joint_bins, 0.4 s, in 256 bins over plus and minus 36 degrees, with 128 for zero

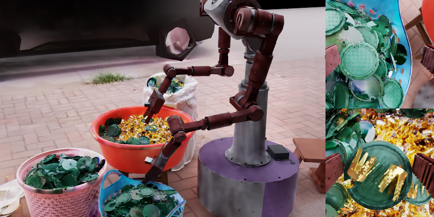R joints 137 -99 -102 -91 -13 65 10, 422 -140 502, 49 3 -87, 4 -100 -1, 76. L joints 34 99 -105 -78 -23 69 43, 444 350 424, 40 -44 -80, -44 -86 25, 92. Camera 541 1834 1284, -10 -93 -34, -99 11 0

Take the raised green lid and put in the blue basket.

136 112 121 146 91 142 187 155 127 127 126 129 109 136 119 254
